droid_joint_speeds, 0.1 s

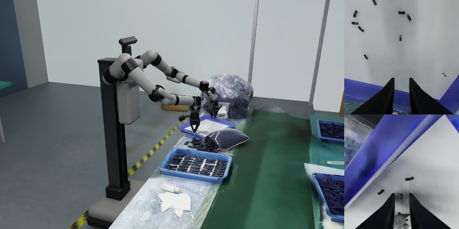R joints -39 -11 -56 -55 -74 -57 -68, 403 135 21, 0 0 -100, -34 94 0, 17. L joints -29 49 -31 -94 -33 14 -82, 498 293 75, -1 0 -100, -100 10 1, 18. Camera 906 -1720 836, -32 88 -34, 94 34 0

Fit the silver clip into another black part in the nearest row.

[0.00, 0.03, -0.01, -0.05, -0.02, 0.00, 0.02, 0.98, 0.00, 0.00, 0.00, 0.00, 0.00, 0.00, 0.00, 0.79]
